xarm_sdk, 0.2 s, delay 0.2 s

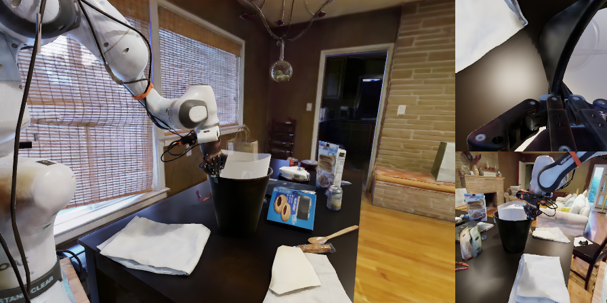R 549 -14 259, 20 -3 -98, 98 3 20, 5. Camera -2 -594 538, 71 68 -21, 69 -72 1
arm.set_servo_cartesian([548.9, -14.3, 259.2, 168.6, 1.8, 91.1])
arm.set_gripper_position(50)

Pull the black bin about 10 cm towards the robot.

arm.set_servo_cartesian([504.3, -19.1, 270.2, 167.2, 0.2, 91.1])
arm.set_gripper_position(0)
